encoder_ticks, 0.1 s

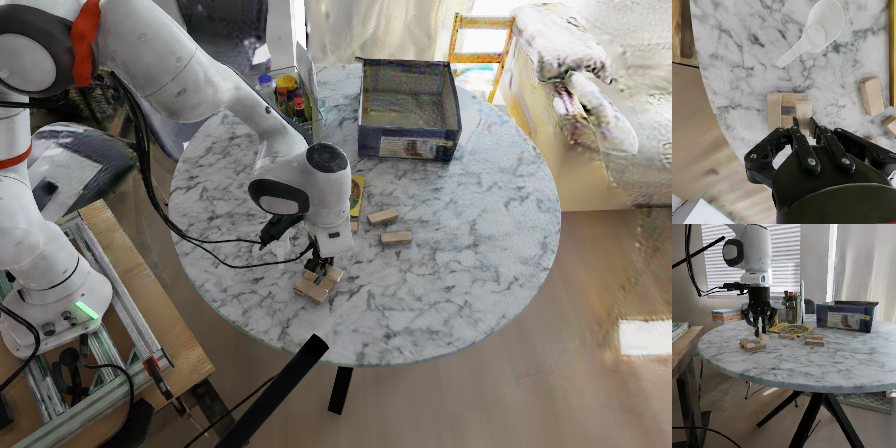R joints -7 23 -24 -127 18 147 23, 456 -290 54, -2 2 -100, 93 36 -1, 24. Camera 131 -729 942, 38 47 -80, 78 -63 0
1969,2308,1770,598,2255,3722,2310,24

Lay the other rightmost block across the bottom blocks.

1975,2302,1771,568,2265,3758,2316,12
